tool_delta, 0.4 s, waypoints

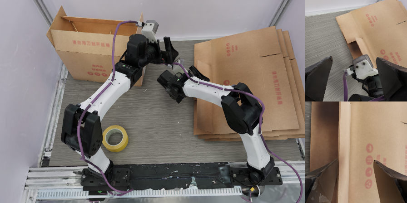R 183 845 547, 58 40 71, 60 -80 -4, 63. L 24 683 595, 60 28 75, 78 -41 -47, 79. Camera 963, -4 88 47, 100 5 0

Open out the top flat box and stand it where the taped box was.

R501478499495499496488 L500500500500500500501
